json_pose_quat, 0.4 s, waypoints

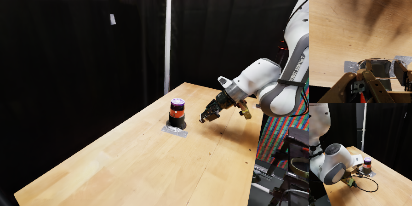R 555 60 62, 54 21 -81, -37 93 0, 41. Camera 350 671 473, 56 -68 -48, -77 -63 0
{"arm": {"position": [0.555, 0.060, 0.062], "rotation": [0.302, -0.178, 0.935, 0.055], "gripper": 0.041}}

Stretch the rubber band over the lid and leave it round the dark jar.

{"arm": {"position": [0.556, 0.060, 0.063]}}
